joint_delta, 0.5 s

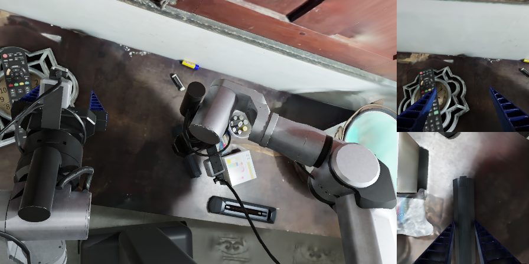R joints -79 -25 87 -67 -90 78 128, 318 -70 18, -32 -12 -94, -36 93 0, 35. L joints -8 9 8 -136 14 85 91, 437 233 198, 78 -9 -62, -10 -99 1, 91. Camera 297 200 866, 8 -34 -94, -3 -94 33

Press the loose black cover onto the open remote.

R466393501281507535494465 L440589524570575585427481
